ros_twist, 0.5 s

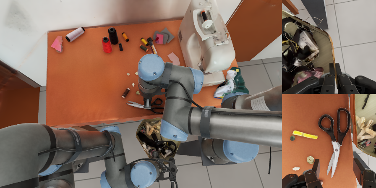R 230 -23 128, 0 -1 -100, -100 8 0, 56. L -64 -64 -14, 2 -27 -96, -100 6 -3, 4. Camera 1 18 864, 32 -2 -95, -5 -100 0

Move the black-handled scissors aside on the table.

right_twist: {linear: {x: -0.003, y: -0.003, z: -0.022}, angular: {x: 0.01, y: 0.00, z: -0.01}}
right_gripper: {position: 0.050}
left_twist: {linear: {x: 0.000, y: -0.001, z: -0.005}, angular: {x: 0.00, y: 0.00, z: 0.00}}
left_gripper: {position: 0.000}
